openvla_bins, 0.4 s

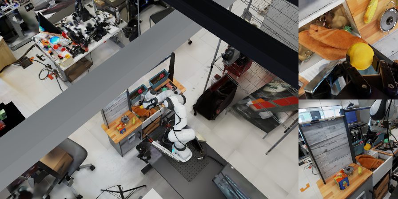R -80 67 3225, -35 42 84, -92 4 -40, 50. Camera 3153, 1 -51 -86

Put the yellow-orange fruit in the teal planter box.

100 84 132 150 118 103 29
